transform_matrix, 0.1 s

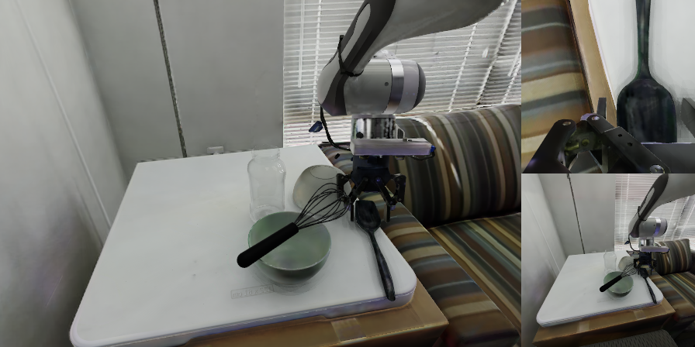R 541 -38 16, -29 30 -91, 73 68 -1, 72. Camera 311 470 448, 65 -56 -51, -67 -74 -4
matrix: -0.617 0.733 -0.286 0.541 0.669 0.680 0.300 -0.038 0.414 -0.007 -0.910 0.016; gripper: 0.072

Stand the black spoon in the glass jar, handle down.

matrix: -0.618 0.733 -0.284 0.541 0.668 0.680 0.302 -0.038 0.414 -0.004 -0.910 0.016; gripper: 0.068
